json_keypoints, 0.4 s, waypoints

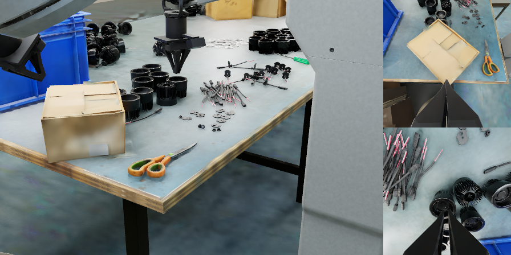R 556 -177 84, 0 1 -100, 35 94 1, 8. L 542 285 182, 2 -64 -77, -100 -4 0, 0. Camera -167 820 426, 52 -76 -39, -83 -56 0
{"right": {"points": [555.8, -178.0, 203.5, 550.8, -190.1, 83.4, 560.6, -163.7, 83.6]}, "left": {"points": [539.5, 361.7, 273.9, 532.4, 284.5, 181.8, 552.4, 285.2, 181.9]}}

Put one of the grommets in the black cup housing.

{"right": {"points": [561.2, -185.8, 197.5, 557.8, -194.5, 77.5, 564.8, -175.8, 77.6]}, "left": {"points": [538.5, 361.4, 274.3, 532.6, 283.5, 182.6, 552.6, 284.5, 182.7]}}
